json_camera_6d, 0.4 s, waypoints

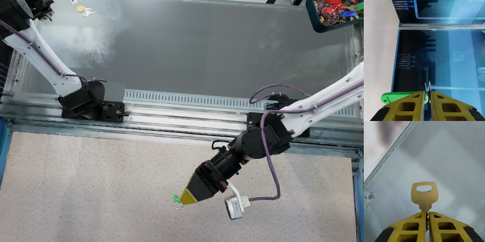R -479 -377 832, -8 4 100, 80 -60 9, 0. L 7 165 496, -77 63 -10, -2 -19 -98, 5. Camera 752, 0 -20 -98
{"right": {"position": [-0.479, -0.377, 0.832], "rotation": [-0.602, -0.799, -0.012, 0.795, -0.600, 0.085], "gripper": 0.000}, "left": {"position": [0.007, 0.165, 0.496], "rotation": [0.639, 0.753, -0.158, -0.024, -0.185, -0.982], "gripper": 0.005}}

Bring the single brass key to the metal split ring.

{"right": {"position": [-0.454, -0.351, 0.835], "rotation": [-0.604, -0.788, 0.118, 0.797, -0.600, 0.074], "gripper": 0.000}, "left": {"position": [0.007, 0.165, 0.496], "rotation": [0.639, 0.753, -0.157, -0.025, -0.184, -0.983], "gripper": 0.000}}
